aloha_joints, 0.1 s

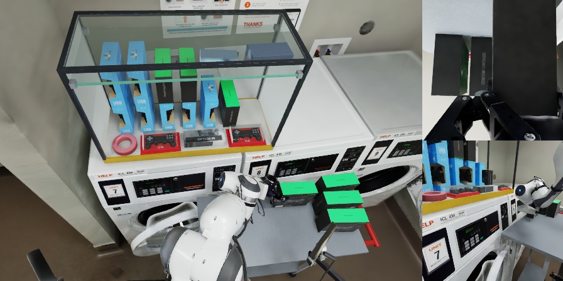R joints 1 15 -32 -122 -87 135 125, 497 -452 -76, 3 -90 -43, 100 5 -3, 60. Camera 4 -12 1028, 58 -8 -81, -5 -100 7
[0.016, 0.254, -0.562, -2.128, -1.516, 2.362, 2.185, 0.68]

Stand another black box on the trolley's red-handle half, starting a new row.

[0.006, 0.294, -0.563, -2.044, -1.519, 2.372, 2.176, 0.23]
